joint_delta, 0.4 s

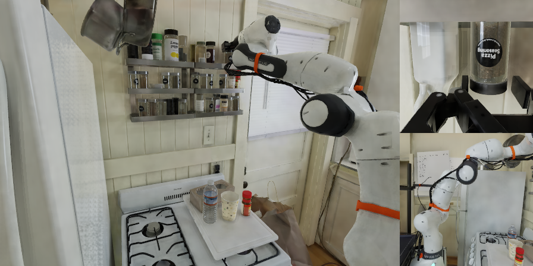R joints -29 22 14 -50 -15 155 8, 762 -274 851, 93 -36 -10, 36 93 0, 56. Camera 28 553 659, 74 -64 -23, -65 -76 1

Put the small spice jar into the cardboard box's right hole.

R504529502545500490493499
